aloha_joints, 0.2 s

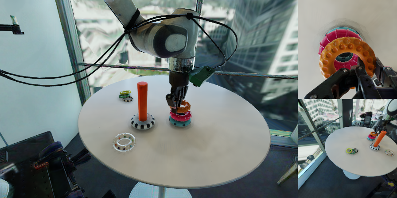R joints -13 27 5 -110 -2 138 -109, 625 -91 88, 2 -1 -100, -97 -23 -2, 21. Camera 212 -419 417, 55 68 -48, 78 -63 1
[-0.231, 0.479, 0.092, -1.919, -0.044, 2.412, -1.899, 0.24]

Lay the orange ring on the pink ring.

[-0.232, 0.549, 0.095, -1.851, -0.042, 2.398, -1.904, 0.01]
